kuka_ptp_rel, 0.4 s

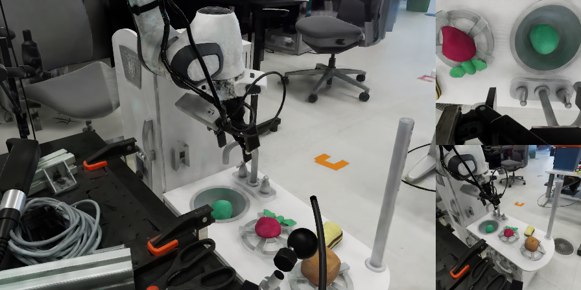R joints 24 53 -7 -109 19 172 -5, 606 152 184, 17 2 -99, -12 99 0, 87. Camera 125 -512 663, 48 73 -49, 84 -54 0

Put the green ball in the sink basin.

PTP_REL {A1 -0.13, A2 0.28, A3 0.14, A4 0.49, A5 -0.01, A6 -0.10, A7 -0.01}
GRIP(87.4)
